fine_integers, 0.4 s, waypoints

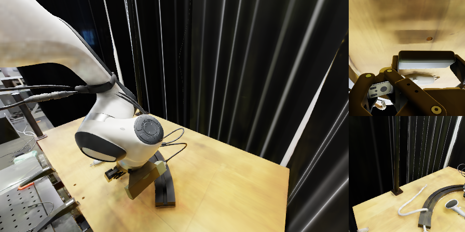R 392 -106 41, -1 58 -81, -100 2 3, 73. Camera 243 -503 480, 67 57 -49, 64 -77 -3
39181,-10644,4076,-18463,19032,6216,7312

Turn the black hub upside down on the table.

40754,-10331,2030,-17729,18511,6478,3294
